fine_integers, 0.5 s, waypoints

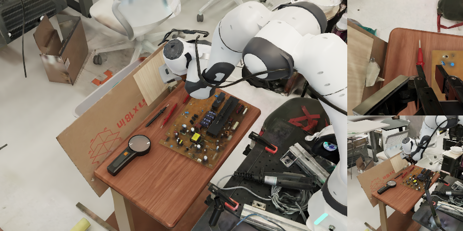R 672 -128 62, 14 -47 -87, -96 -29 0, 23. Camera -7 684 1165, 43 -45 -78, -72 -70 0
67243,-12823,6213,22219,-16554,5836,2317

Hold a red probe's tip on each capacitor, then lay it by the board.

67864,-12450,5415,22317,-16487,5938,2317
